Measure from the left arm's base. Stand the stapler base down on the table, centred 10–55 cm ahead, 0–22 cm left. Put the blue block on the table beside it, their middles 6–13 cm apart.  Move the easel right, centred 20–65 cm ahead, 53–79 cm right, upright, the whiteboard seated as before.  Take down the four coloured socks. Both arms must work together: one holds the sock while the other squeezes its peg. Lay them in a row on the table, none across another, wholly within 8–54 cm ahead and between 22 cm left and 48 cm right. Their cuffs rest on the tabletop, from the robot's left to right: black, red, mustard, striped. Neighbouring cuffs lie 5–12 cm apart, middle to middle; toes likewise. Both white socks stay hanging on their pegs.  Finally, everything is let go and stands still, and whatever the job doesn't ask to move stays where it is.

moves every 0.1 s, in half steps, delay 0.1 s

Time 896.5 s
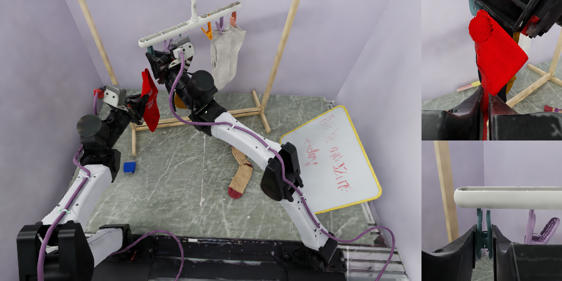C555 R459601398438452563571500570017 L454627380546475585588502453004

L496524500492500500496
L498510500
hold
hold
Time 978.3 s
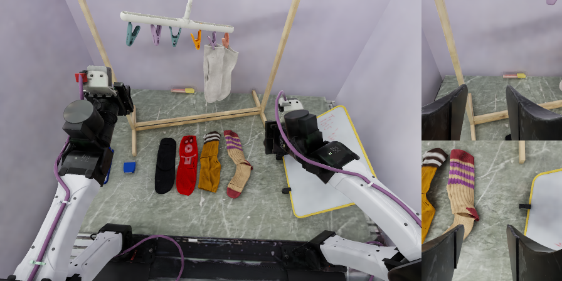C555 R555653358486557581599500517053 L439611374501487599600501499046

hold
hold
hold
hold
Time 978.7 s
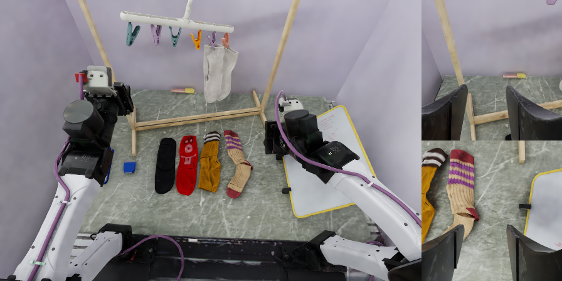C555 R555653358486557581599500517053 L439611374501487599600501499046

hold
hold
hold
hold
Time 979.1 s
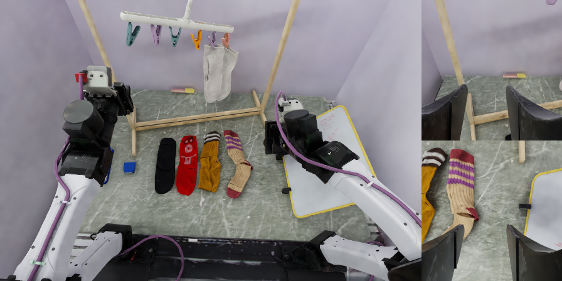C555 R555653358486558581599500517053 L439611374501487599600501499046

hold
hold
hold
hold
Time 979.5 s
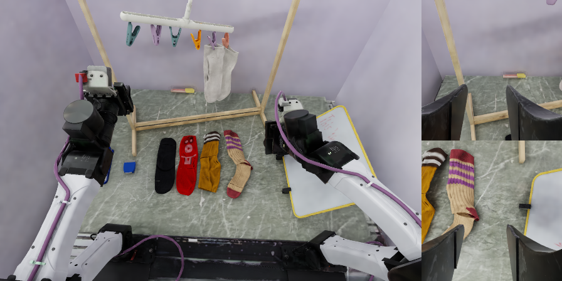C555 R555653358487558581599500517053 L439611374501487599600501499046

done
